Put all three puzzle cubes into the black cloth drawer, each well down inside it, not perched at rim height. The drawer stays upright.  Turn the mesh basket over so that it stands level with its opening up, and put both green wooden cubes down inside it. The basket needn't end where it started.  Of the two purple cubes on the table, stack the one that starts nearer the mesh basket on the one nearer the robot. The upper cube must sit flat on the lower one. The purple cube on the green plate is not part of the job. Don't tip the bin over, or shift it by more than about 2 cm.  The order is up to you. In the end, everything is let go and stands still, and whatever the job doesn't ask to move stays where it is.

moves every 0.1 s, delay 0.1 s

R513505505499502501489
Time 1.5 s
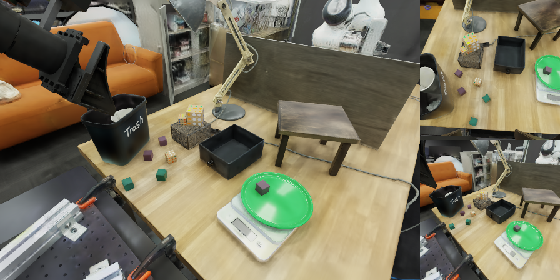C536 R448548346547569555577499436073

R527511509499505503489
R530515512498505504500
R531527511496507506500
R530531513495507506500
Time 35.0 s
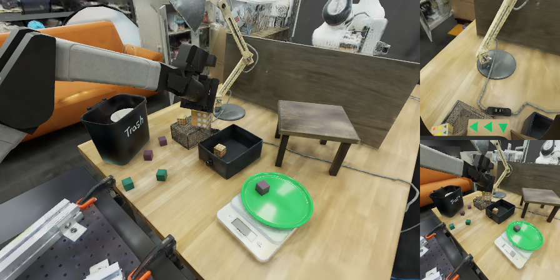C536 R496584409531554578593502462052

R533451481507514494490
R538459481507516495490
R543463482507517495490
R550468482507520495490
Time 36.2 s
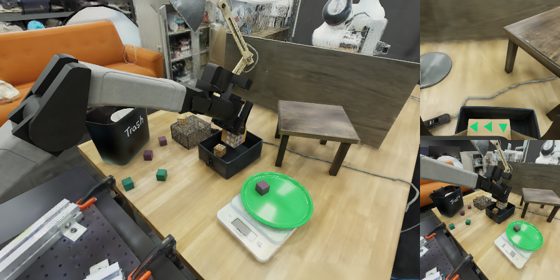C536 R522596398560553560569503428052

R511506497502502497490
R509512497
R507515496500501500490
R507512496
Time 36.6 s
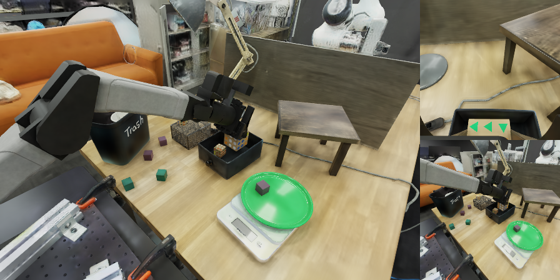C536 R522602398561553560569503428052

R508505497
R509499499502501498490
R510496499502501497490
R510496500503501497490
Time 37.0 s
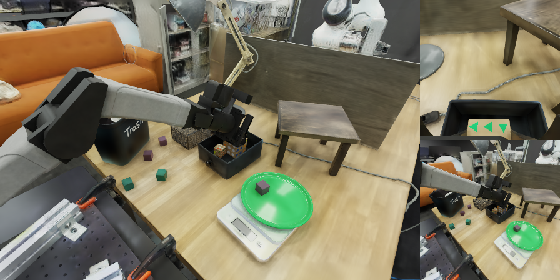C536 R522605398560553559569503428052

R509495501503501497490
R508495502502501498490
R507495503
R507496503502501498490
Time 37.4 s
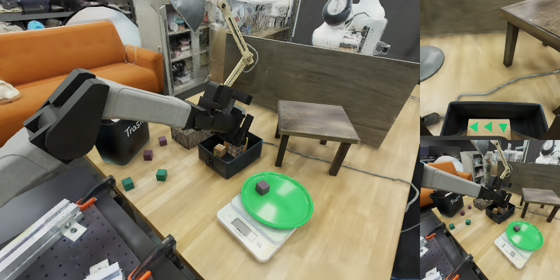C536 R523605398561552560569503428052

R508495502502501498490
R508496501
R508496501
R508496501
R509495500502501498490
R509496500
R507496501
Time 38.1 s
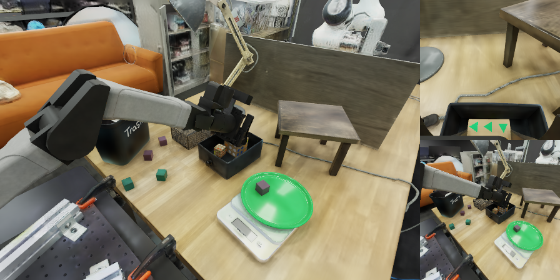C536 R523605399561552560569503427052

R504496501
R502496501
R502496500
R502496500
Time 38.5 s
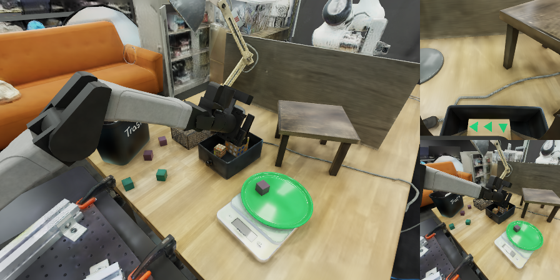C536 R524605399561551560569503427052

R502496500
R502496500
R502496500
R502496500
R502496500
R501496500
R501497500
R501497500
R501497500
R500497501
R500497501
R500497501
R500497501
R500497501
R500497501500500500515
R500497501500500500515
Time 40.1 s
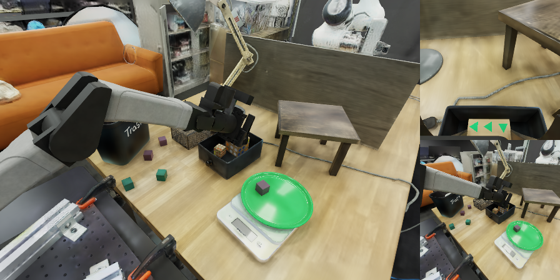C536 R524605399562551560568503427059

R500497501500500500515
hold
R498502499
R498503499
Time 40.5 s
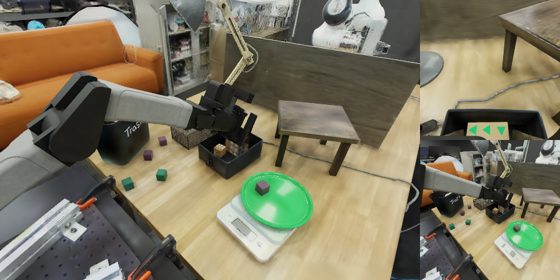C536 R525604399562550561569503427067

R498503499
R498502500
R498481500501500499500
R499460500502500497500
R499438501504500496500
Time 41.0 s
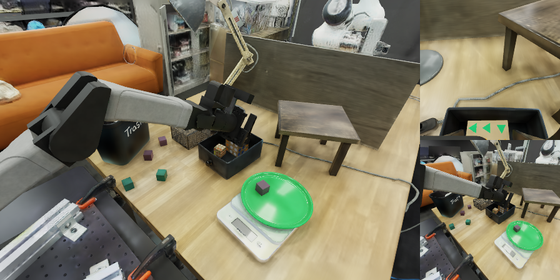C536 R524605399561552560568503427067

R499415504505500494500
R502417506507500492500
R505429507508500491500
R490434507505497494500
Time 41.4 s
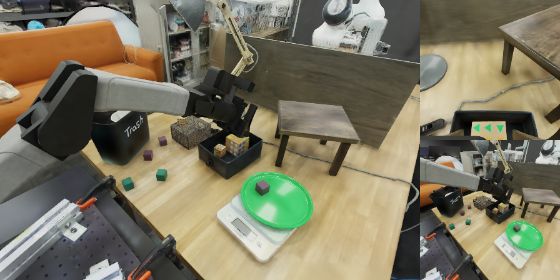C536 R524591398562550560568503427067

R474437509501494497500
R461441507498488499500
R453444509498481498500
R460457508498482497500
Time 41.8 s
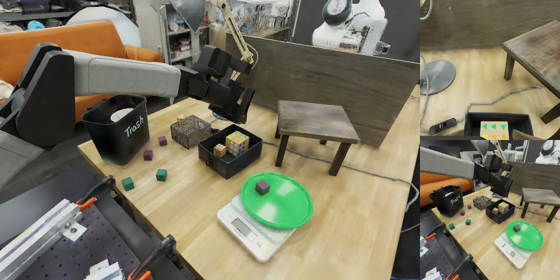C536 R515578399556553564574503433067

R458475505496480499500
R453492501494479501500
R457498501494481501500
R454496507495479500500
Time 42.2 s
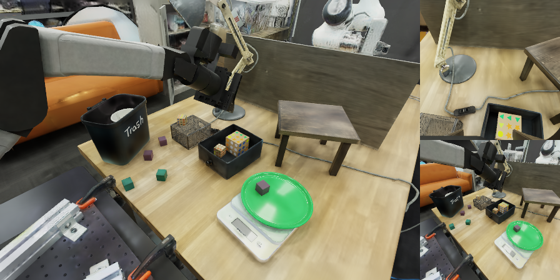C536 R506578399545558568582502443067

R451492510495477500500
R457488510497480499500
R460492515498480499485
R460499517497480500485
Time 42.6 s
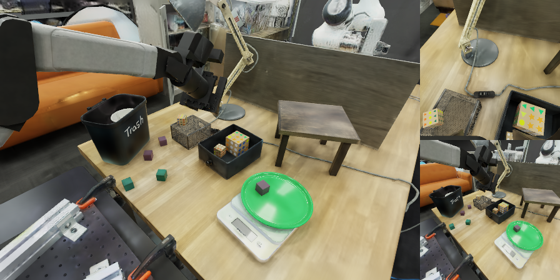C536 R495581401531563571591502458055

R464502515497481500500
R466503520498480499500
R470504521498481499500
R473508521498482500500
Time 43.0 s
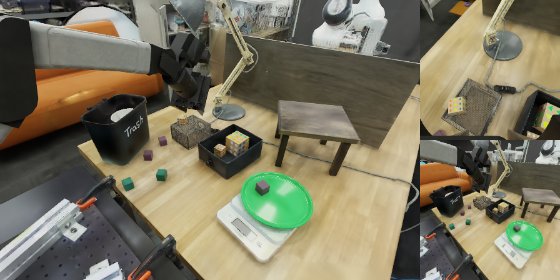C536 R484582405517568572597503475053

R481511515498486500500
R483514513498488500500
R485512512498489500500
R485510512498489500500
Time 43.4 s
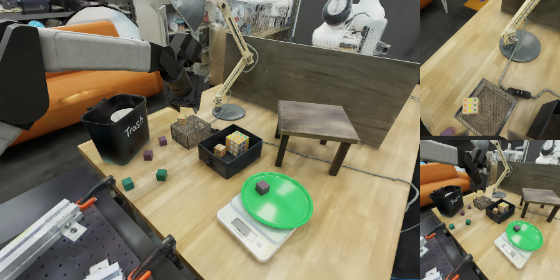C536 R480585408509570570599504483053

R484508513499489500500
R485508512500490499500
R486508511500491500500
R486509510499492500500
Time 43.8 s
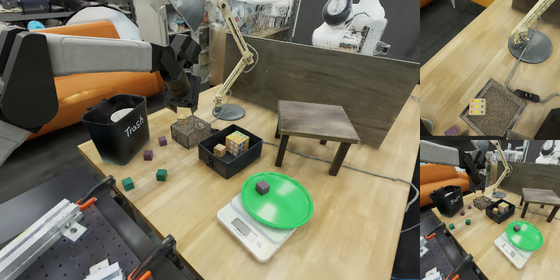C536 R477586410505571570599504489053

R487509510499492500500
R488509509499492500500
R490507508500493500500
R492505507501495500500
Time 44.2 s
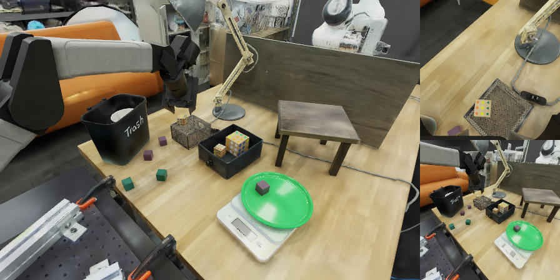C536 R475588411502572569600504493053

R493504505501496500500
R493504505500496500500
R493505505500496500500
R494504505501496499500
R494505505500496500500
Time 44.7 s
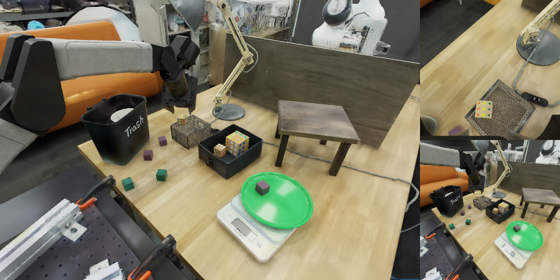C536 R475588412501572570600504494053

R495505503
R497505500
R500502499
hold
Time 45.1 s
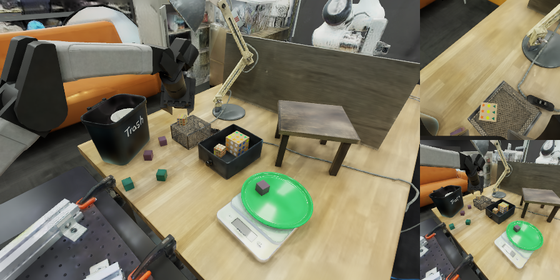C536 R473589412499572569600504497053

R501498499
R501498499
R502498500
R502498500
R502498500
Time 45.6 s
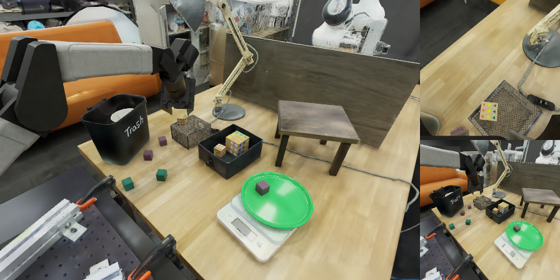C536 R473589412499572569600504497053

hold
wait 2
R501509506500505499500
R502516512499508498500
R500519509498508499500
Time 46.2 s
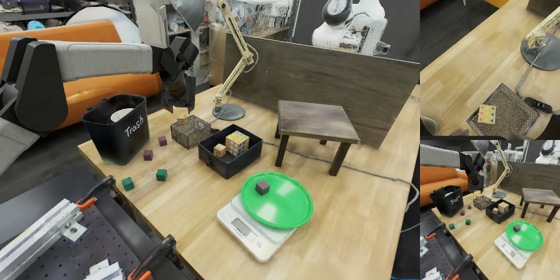C536 R475588415503570572600501495053

R496527507496508500500
R497525508497507500500
R497523505497506500500
R497525503496506501500
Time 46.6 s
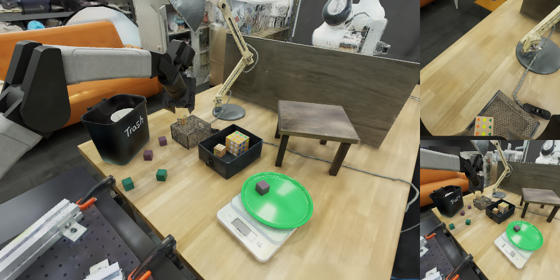C536 R475592418507570571600499491053

R498523502496505501500
R498521502497505501500
R498516504498504500500
R497510505499503500500
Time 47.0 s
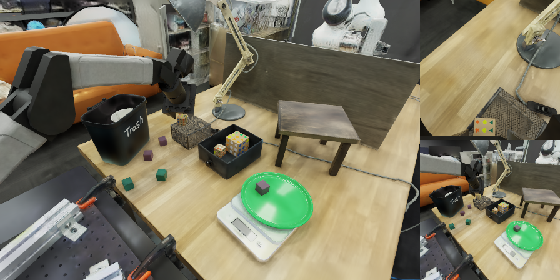C536 R475597419508571570599499489053

R496509504
R497509505
R498506504
R498504503
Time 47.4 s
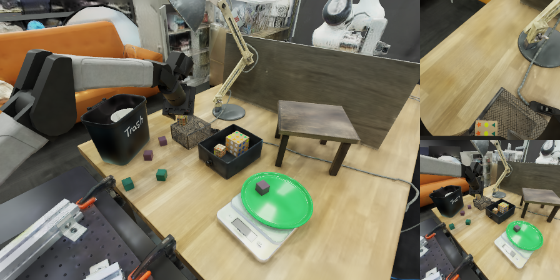C536 R474600419508572569599500489053

R499502503
R499501503
R499501503
R499501503
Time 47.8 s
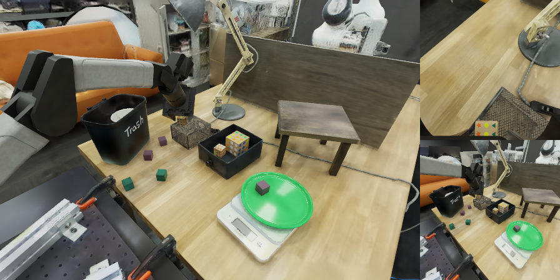C536 R474600420509572569599500488053

R498501503
R499501502
hold
hold
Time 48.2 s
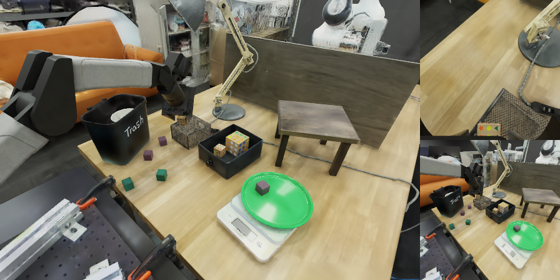C536 R473600420510572569599499487053

R501501499
hold
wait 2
R501501499501499500460
R501501499501499500460
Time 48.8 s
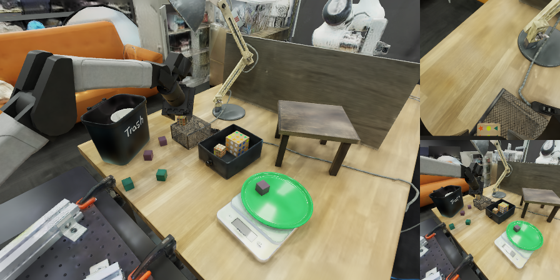C536 R474599421510571570599499487032

R499502498499499500463
R498504496499500501475
R499503496499500501475
R499503496499500501475
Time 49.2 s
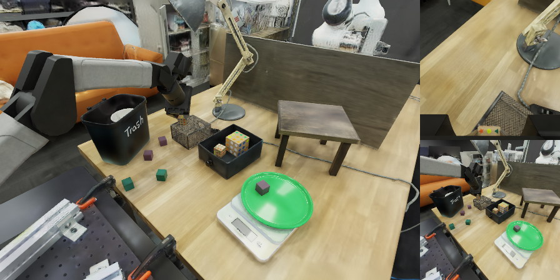C536 R474599421511571570599498487026

R498484492499499500490
R498465488500499500490
R508461480500505499490
R521457477502510497490
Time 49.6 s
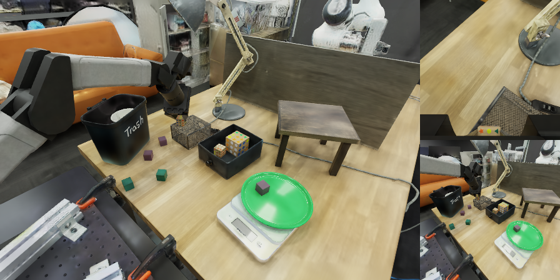C536 R472599418508574567599501487026

R529455477504513495490
R538457474504517494490
R541459473504520494490
R535464478503518494490
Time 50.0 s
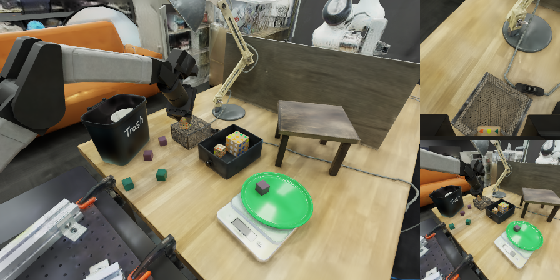C536 R482596408519575563596499472026

R535467477502520494490
R537469475502521494490
R533467478503519494490
R537466475503520494490
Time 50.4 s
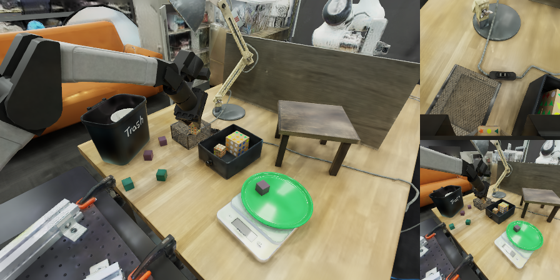C536 R489597401529577557591497458026

R540465472503521493490
R536464476503519493490
R536469475502520494490
R538476473501521494490
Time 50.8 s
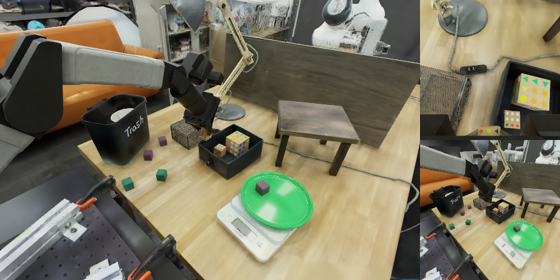C536 R499597392540578548581494441026

R537479476501520494490
R540483474500521494490
R544486473500523493490
R538491479501520494490
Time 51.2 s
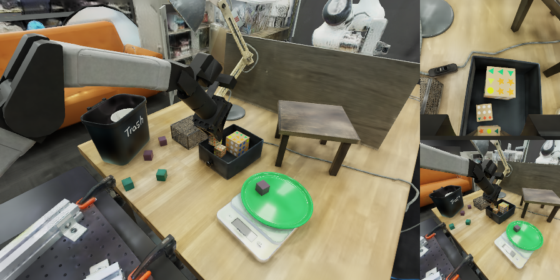C536 R509595384551577537568490427026

R528509482500516496490
R520520487499511498490
R515524491499508498490
R511521492499506499490
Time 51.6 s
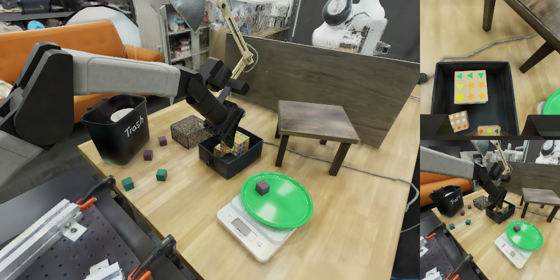C536 R514600380556577531560489421026

R508519494499505500490
R507518495499504500490
R506518497499503500490
R506514498
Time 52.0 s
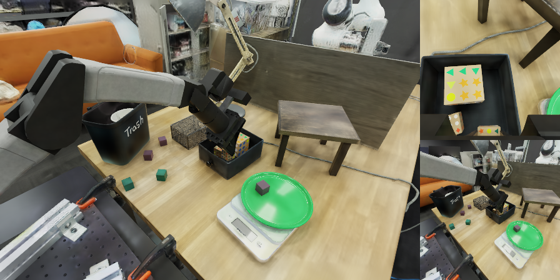C536 R514607379555578529559488420026

R507510498
R508508500501502498490
R508506500501502498490
R506506500
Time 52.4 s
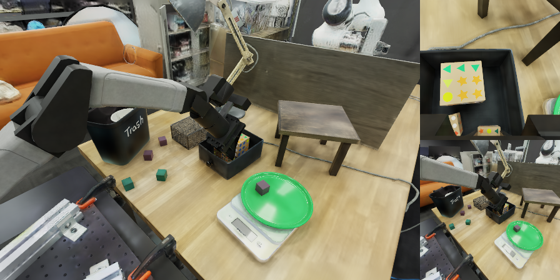C536 R514609380555578529559488420026

R505506501
R504505502
R505502504
R506498504502501498490
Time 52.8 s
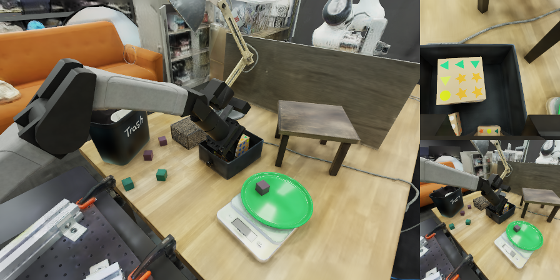C536 R514612379554579528559488420026

R507496504502502497490
R507495504502502497490
R506495503501501498490
R506496502
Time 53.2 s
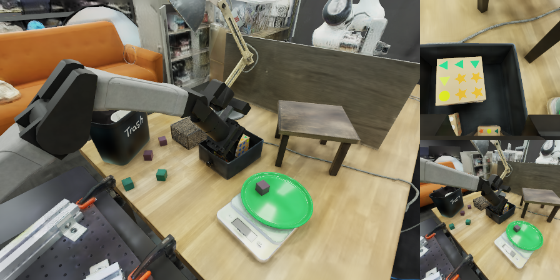C536 R514612379555579528559488420026

R507495503501502498490
R506495503501501498490
R505495502
R503496501
R502496501
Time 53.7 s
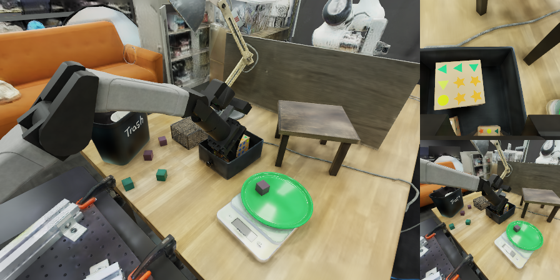C536 R515611380556578528558488420026

hold
hold
hold
hold
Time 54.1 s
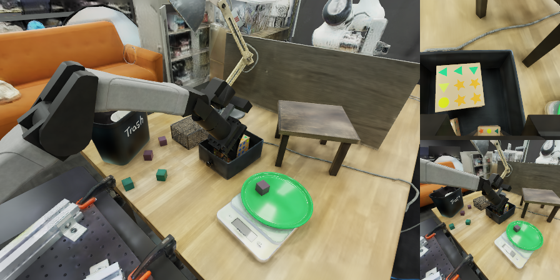C536 R516611380556578528558488420026

hold
R500500501501500500516
R500500500501500500516
R499500500500500500515
R499500501
hold
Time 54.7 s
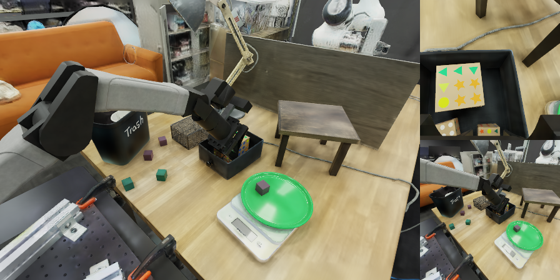C536 R516611380556578528558488419041

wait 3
R500481499502500498500
R500461499503500497500
R494440505504499496500
R489419511505498494500
R495423512507499493500
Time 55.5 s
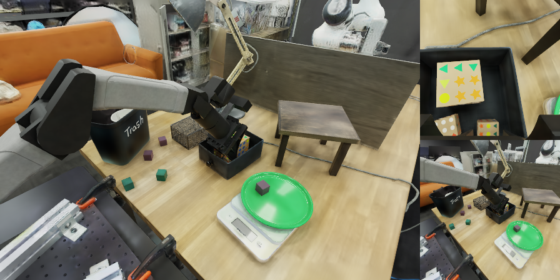C536 R514606379555579527558487420041

R487430517508491494500
R477441517508483496500
R467452515507476499500
R463460515507472500500
